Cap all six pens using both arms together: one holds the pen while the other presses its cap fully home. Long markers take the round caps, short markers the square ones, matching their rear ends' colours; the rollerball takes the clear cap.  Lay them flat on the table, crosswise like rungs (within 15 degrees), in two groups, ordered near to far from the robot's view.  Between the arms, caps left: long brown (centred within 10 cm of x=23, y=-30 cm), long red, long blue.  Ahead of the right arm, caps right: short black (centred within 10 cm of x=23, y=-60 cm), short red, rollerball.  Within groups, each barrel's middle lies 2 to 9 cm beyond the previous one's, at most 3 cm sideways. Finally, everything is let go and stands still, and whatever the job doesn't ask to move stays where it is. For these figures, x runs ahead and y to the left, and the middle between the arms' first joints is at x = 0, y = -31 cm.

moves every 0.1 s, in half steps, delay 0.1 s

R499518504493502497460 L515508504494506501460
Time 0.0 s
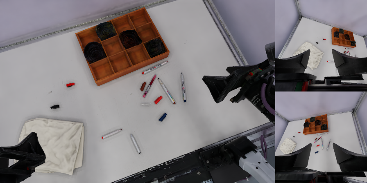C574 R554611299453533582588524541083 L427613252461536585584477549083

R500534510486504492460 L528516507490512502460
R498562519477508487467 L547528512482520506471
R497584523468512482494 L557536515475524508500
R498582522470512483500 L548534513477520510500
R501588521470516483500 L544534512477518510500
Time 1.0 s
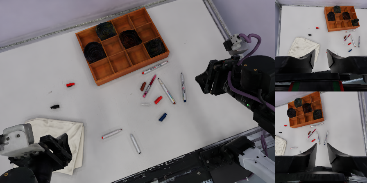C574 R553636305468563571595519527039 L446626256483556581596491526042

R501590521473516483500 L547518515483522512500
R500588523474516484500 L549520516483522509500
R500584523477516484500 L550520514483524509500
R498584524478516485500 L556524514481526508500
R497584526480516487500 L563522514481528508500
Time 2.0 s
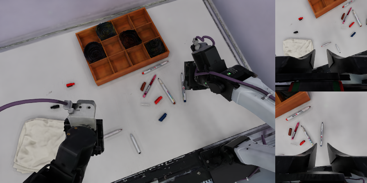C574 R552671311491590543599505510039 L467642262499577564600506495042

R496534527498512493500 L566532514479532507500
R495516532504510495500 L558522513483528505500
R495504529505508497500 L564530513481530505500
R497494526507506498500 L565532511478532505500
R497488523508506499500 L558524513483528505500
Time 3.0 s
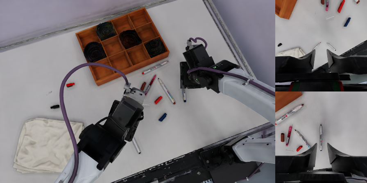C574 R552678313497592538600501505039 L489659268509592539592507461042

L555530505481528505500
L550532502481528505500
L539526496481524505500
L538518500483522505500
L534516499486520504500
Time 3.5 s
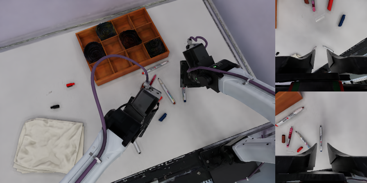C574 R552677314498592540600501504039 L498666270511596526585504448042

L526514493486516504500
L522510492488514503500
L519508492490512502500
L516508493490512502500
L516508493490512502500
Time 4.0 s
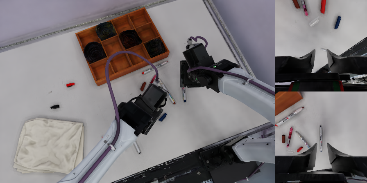C574 R552677314498592540600501504039 L503670271511597520581503442042

L518508494490512502500
L515504494492510501500
L510502490493508502500
L506498489494506501500
L505496491496504502500
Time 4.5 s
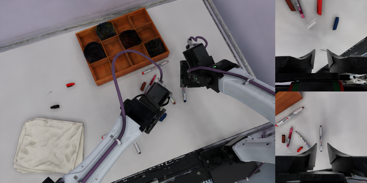C574 R552677314498592540600501504039 L505672272511598516579501439042

L505494491
L505494491
L505496494
L502500494
L500502497
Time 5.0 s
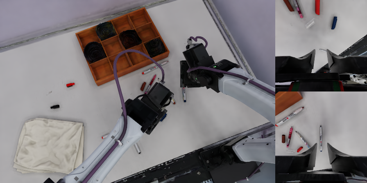C574 R552677314498592540600501504039 L506671271511598515578501437042

hold
hold
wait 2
R499504492
R500510484
R502520481
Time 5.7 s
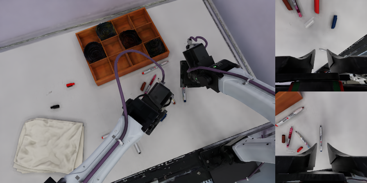C574 R552678314498592540600501504039 L505671270510598514578501437042

R502530478
R498522483
R495520491
R493520497
R495522496
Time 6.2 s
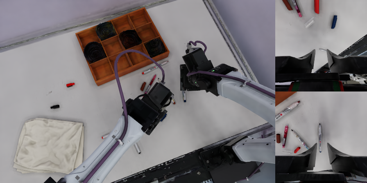C574 R552681312498592539600501504039 L505671270510598514578501437042

R498526493
R498528493
R499528492
R499526492
R498524493
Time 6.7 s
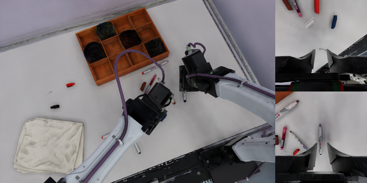C574 R552684312497592540600501504039 L505671270510598514578501437042

R498518493
R499516492
R500512490
R499512489
R500512487
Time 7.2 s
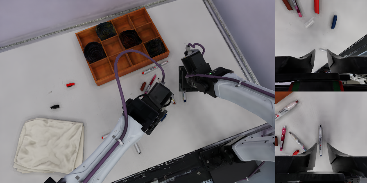C574 R552686313497591540600502504039 L505671270510598514578501437042

R500512487
R500510490
R501506496
hold
hold
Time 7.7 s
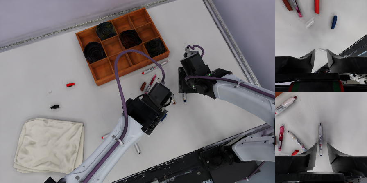C574 R552687311497592539600501504039 L505671270511598514578501437042

R500504500500500497461
R500504500500500497461
R498506499498498499476
R497506498499498502492
R497506498499498502492
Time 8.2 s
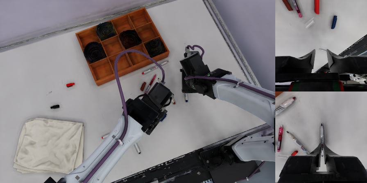C574 R552687312499592540600500504009 L505671270511598515578501437042

R497506498499498502492
R497490498
R497474498
R497446498
R495418496498498503492
R483408499493490515492
R472408500493482525492
R467426494487474533492
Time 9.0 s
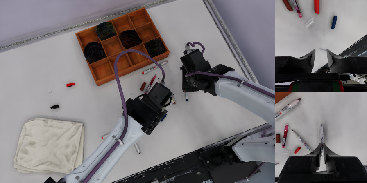C574 R550681312496593537600502506009 L505671270511598515578501437042

R466442488481468536492
R464450487480464541492
R458450489481462543492
R455456489481460543492
R453462488479458545492
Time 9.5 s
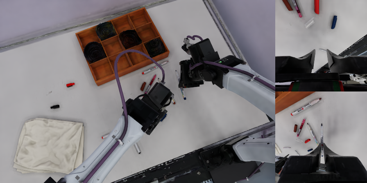C574 R544675311471592525595525518009 L505671270511598515578501437042

R453464488479458545492
R453464485481458546492
R452460487483460547492
R452460487483460550492
R454460487482460552492 L515498504500502500500
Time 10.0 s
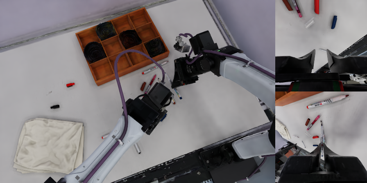C574 R535674309447585504581549531009 L505671270511598515578501437042

R456460488482460552492 L531498507500504500500
R456460488482462552492 L557504512500508500500
R457458486483464550492 L569512507496512502500
R467458487486472543492 L555516498495510503500
R474456487489476540492 L543522494493508505500
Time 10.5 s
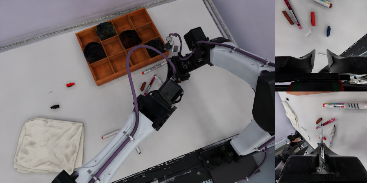C574 R527674308431570482560570538009 L515671275514598517575501434042

R478456490490478535492 L529522493493504505500
R479456494491480534492 L528520497493504505500
R482460493491484531492 L527520496495504503500
R485460490492486527492 L520518491493504505500
R488460490493488525492 L514516488495502503500
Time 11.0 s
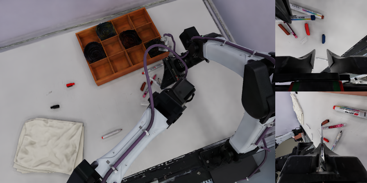C574 R524674308425559470546579539009 L523674277514598516572501431042

R488460496494490523492 L512514489495502503500
R490460497494492523492 L510514490496502505500
R488462496493492522492 L512514492
R488462496493492522492 L513516493
R491460495495494519492 L507514491
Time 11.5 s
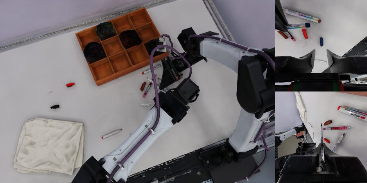C574 R522675307423553465540583539009 L526676277514598515571501429042

R493460497496496517492 L500510490
R494458495498498516492 L496506489
R494460498498498516492 L495504491
R494460498497498513492 L495504491
R496464499498500512492 L495504491
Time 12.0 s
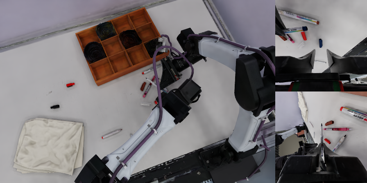C574 R522674307422550463536585539009 L527677277514598515570501429042

R498472499498500509492 L496504492
R501482498 L498504493
R501486498 L498504496
R500490500
R500494503
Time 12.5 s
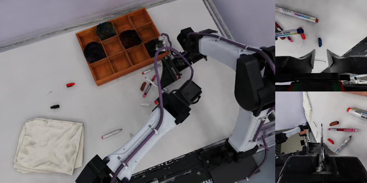C574 R521670306420545461531587537009 L527677276512598513571501429042

R500496503
R500496503
R500496503
R500496503
R500496503
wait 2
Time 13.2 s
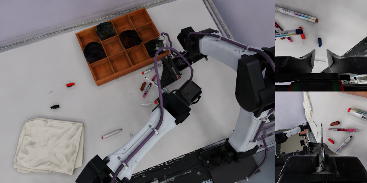C574 R521669306420545462531587538009 L527677275512598513571501430042

R500504503
R502504501
R502504501
R515498507500506497492
R530492511498510499492
R556486519498518499492 L499510504
R578486524498526499492 L499520507500496500500
R565492511497520498492 L501520508
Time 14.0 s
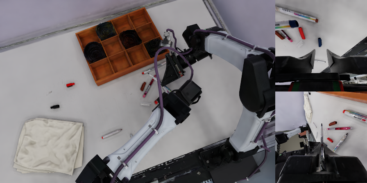C574 R525667310417545468533587538009 L527678276512598513571501430042

R562504503494518498492 L500530510500494500500
R550514499493514497492 L498536509500494500500
R551520494493512497492 L500536510500494500500
R544518497494510498492 L498532509
R538518497497508498492 L498528509
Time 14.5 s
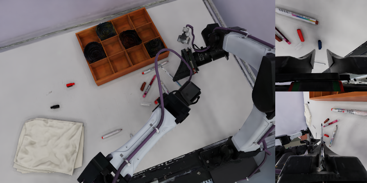C574 R536667314413545479538587533009 L528681276512598513572501431042

R530518491495506496492 L497524507
R527520488494504498492 L498522506
R526518490495504496492 L498520506
R520516491 L496518505
R513516487494502498492 L495522503
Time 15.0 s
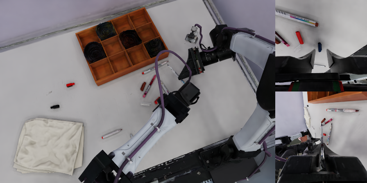C574 R541668316412545484539587531009 L528684277513598514572501431042

R508516483494500498492 L493526502
R505514484494500498492 L495526503
R506514487 L495524503
R506512487 L496522505
R506510489 L495518503
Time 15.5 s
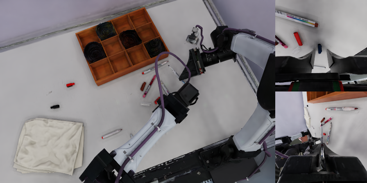C574 R542669315412545484539587530009 L528686276512598514572501431042

R505508494 L493516505
R503506500 L493512505
R501504498 L495512503
L495512503
L495512503
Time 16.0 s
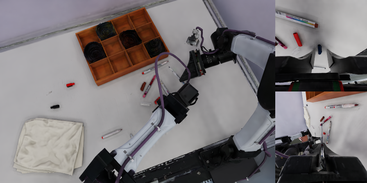C574 R542669314412545484540587529009 L528687277513598514572501431042

L495510503
L495508503
L495506503
L495506503
L495506503
L496506502
L496506502
L496506502
L496506502
L496506502
L496504502
L496506502
L496506502
L496506502499498502460
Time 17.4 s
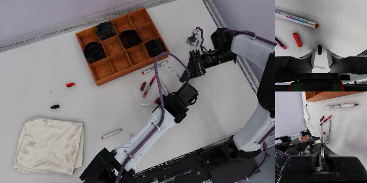C574 R543670314413546483540587529009 L528688277513598514573500432042

L496506502499498502460
L496506499499500502472
L499506494499502502487
L499506494498502503487
L499506494499502502487
L499504494
L498506496
L498506496
L498506496
L499490494
L499474494
L497446495
L497418495
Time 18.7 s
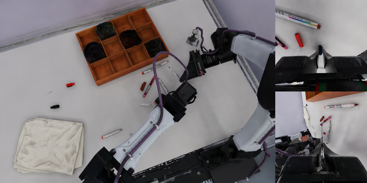C574 R543670314413546484540587529009 L528687278513598514574500433013

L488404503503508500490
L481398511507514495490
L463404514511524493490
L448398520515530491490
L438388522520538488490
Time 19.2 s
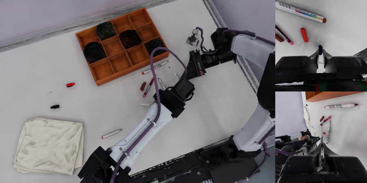C574 R543670314413546484540587529009 L521684278508599511571502430013

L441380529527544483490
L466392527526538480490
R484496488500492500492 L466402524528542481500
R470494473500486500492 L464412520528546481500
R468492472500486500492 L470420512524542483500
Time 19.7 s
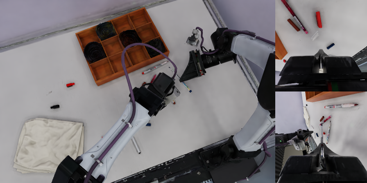C574 R542670314413546483540587529009 L506676281510598516558507419000

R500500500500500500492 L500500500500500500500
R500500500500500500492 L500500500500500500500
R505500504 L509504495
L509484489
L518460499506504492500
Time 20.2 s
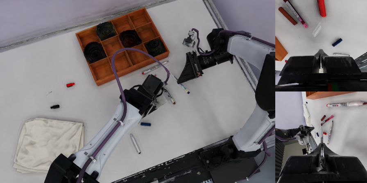C574 R540670313413546480539587530009 L498681280507599513553507416000

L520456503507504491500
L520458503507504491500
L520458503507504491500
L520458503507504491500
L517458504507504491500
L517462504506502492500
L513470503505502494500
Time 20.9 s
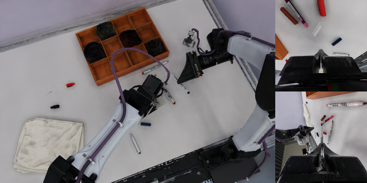C574 R540670313413546480539587530009 L499679281508599515553508416000

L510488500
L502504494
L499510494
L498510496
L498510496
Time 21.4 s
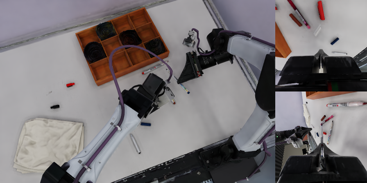C574 R540670313413546480539587530009 L501675281511598517553509416000

L498508499
L498508499
R482494493500494500492 L502504494497508500540
R464490487500490500492 L506498489497516500540
R441484478500482500492 L514492483496528499534
R418480471500476500492 L519486479497536498500
R422478479500478500492 L518484481497536498500
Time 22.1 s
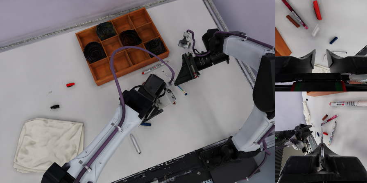C574 R535670310415546475537587533009 L501675280512598514547507412040

R420482482502478501492 L519480482500538497500
R418486483500478500492 L521478483501540496500
R427494483497480500492 L518476487502536494500
R424506480494480498492 L521476486502538494500
R432516479491484498492 L518476487502534494500
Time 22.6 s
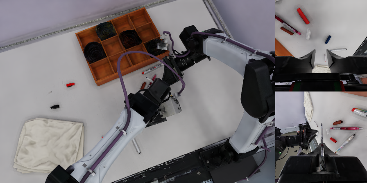C574 R520666304420546462530586542009 L505675276515599508527504404041

R440518483493486497492 L516480487502532494500
R444516486494488498492 L514482488501528493500
R452512493494490498492 L514484488501528493500
R460512496494492498492 L514488486499528494500
R467514497494494498492 L514490486501528496500
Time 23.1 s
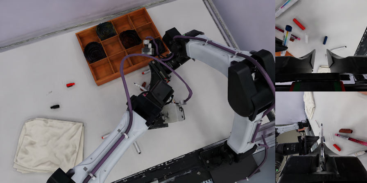C574 R510668301425546453526586544009 L507674274519598505511503401041

R472514493494494498492 L514490486501526496500
R475514493494494498492 L511492486501522496500
R478510495494496498492 L506492489500516497500
R484510498494498498492 L506496487500518497500
R488508498493500497492 L507498485498520496500
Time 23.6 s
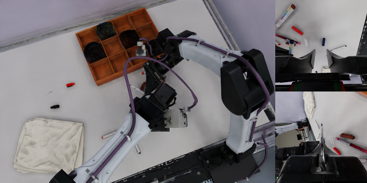C574 R507669300426546451524586545009 L510674273520598503498503400041

R490506500493500497492 L507500485498520496500
R490506500494500498492 L504500485497514498500
R491508498494500498492 L500500487498510499500
R493506497494500498492 L498498490498506499500
R495504496 L496498489
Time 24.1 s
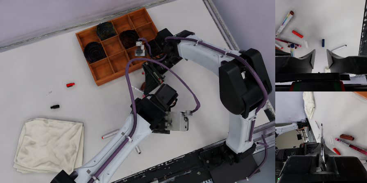C574 R506670300427546450524586545009 L511674272522598501491503400041

L498498490
L496496492
L500494497
L501494498
hold
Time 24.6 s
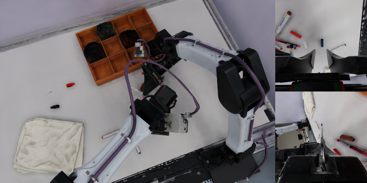C574 R505670300427546450525587543009 L511674271522598500489503401041

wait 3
L498512499
L500522497
L501534498
L506536505
L511532509
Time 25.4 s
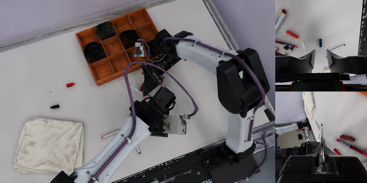C574 R505670300427546450525587543009 L510676269521598499489501401041

L510530510
L510530510
L508530509
L507530508
L507534508
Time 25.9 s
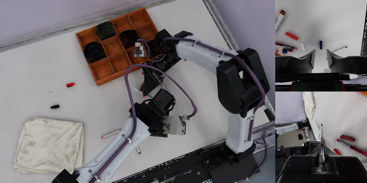C574 R505670300427546450525587543009 L510679270523597500489503401041

L503534505
L503534505
L503534505
L503532505
L502530504
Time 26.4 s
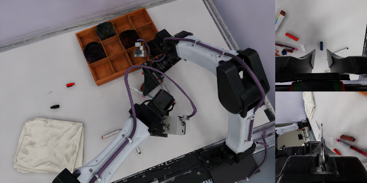C574 R505670300427546450525587543009 L511680270523597501489504401041

L502530504
L502532501496498505500
L502528501496498505500
L500518500
L502502504
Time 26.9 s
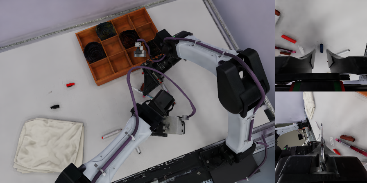C574 R505670300427546450525587543009 L511684270522598499488502401041

L502492507
L501492506
L501492506
L502492504
L502492504
L501492506
L501492506
L500494503
L499496502
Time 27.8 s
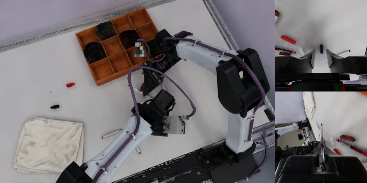C574 R505670300427546450525587543009 L511685270522598500489502401041

hold
hold
L498492499500500500460
L498484499500500500460
L498478499500500500473
L498472499
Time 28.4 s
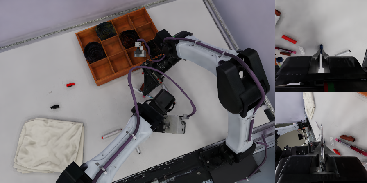C574 R505670300427546450525587543009 L511684271522598500489503401004

L497476498
L497480495
L497470495
L497456498
L497428498
